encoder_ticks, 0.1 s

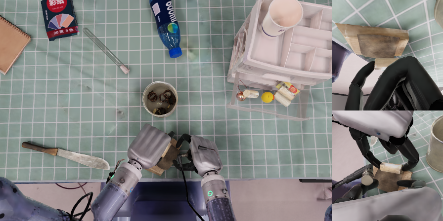R joints 45 -102 12 -118 -13 85 -31, 301 -43 66, -4 79 -61, 94 -17 -28, 36, tips 1 94 120, -12 124 145, -13 78 80, -33 85 79, -50 86 72. L joints -79 -98 3 -110 21 78 40, 315 -5 66, -22 -48 -85, 89 -46 3, 48, tips 17 90 125, 35 131 145, 29 86 80, 43 86 70, 61 88 61. Camera 347 -27 801, 11 2 -99, 3 -100 -2
2563,886,2183,710,1899,3015,1692,36,1,94,120,-12,124,145,-13,78,80,-33,85,79,-50,86,72,1147,928,2083,795,2286,2930,2502,48,17,90,125,35,131,145,29,86,80,43,86,70,61,88,61

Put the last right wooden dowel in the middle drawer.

2569,956,2102,693,1755,2985,1681,44,1,94,120,-12,124,145,-13,78,80,-33,85,79,-50,86,72,1240,1025,2131,878,2527,2751,2290,0,17,89,125,35,130,145,29,86,80,43,86,70,61,88,61
